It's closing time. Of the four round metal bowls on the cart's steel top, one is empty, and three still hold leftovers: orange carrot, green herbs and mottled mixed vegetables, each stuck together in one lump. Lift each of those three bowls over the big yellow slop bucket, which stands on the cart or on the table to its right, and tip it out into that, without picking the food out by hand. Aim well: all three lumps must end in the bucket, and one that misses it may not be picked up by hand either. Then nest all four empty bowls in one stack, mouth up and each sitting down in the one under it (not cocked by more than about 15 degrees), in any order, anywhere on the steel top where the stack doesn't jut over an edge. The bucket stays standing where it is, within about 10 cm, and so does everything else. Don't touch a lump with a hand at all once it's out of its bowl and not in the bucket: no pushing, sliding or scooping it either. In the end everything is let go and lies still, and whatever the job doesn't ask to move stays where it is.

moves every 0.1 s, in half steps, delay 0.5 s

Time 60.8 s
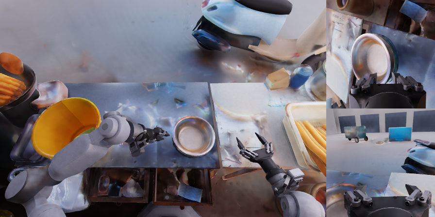C560 R589680317478528593597502523090e595689163 L502690319555581521423558474036e386659261

hold
hold
hold
hold
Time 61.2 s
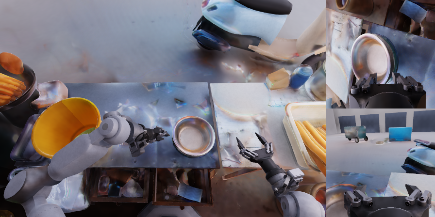C560 R589680317478528593597502523090e595689163 L502690319555581521423558474036e386658261

hold
hold
hold
hold
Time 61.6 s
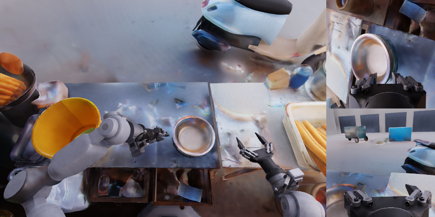C560 R589680317478528593597502523090e595689163 L502690319554581521423558474036e386658261

hold
hold
hold
hold
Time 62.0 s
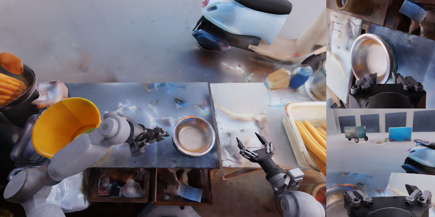C560 R589680317478528593597502523090e595689163 L502690319554581521423558474036e386658261

done
